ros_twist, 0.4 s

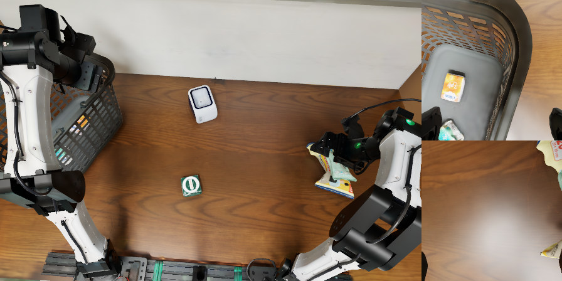R 343 -356 175, 29 40 -87, -12 -89 -45, 91. L 441 328 330, 51 6 -86, -12 -98 -14, 76. Camera 1 -30 847, 48 2 -88, 7 -100 1

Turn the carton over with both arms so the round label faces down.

right_twist: {linear: {x: 0.001, y: 0.040, z: 0.016}, angular: {x: 0.11, y: -0.07, z: -0.04}}
right_gripper: {position: 0.092}
left_twist: {linear: {x: -0.026, y: -0.115, z: -0.027}, angular: {x: 0.06, y: 0.18, z: -0.17}}
left_gripper: {position: 0.075}
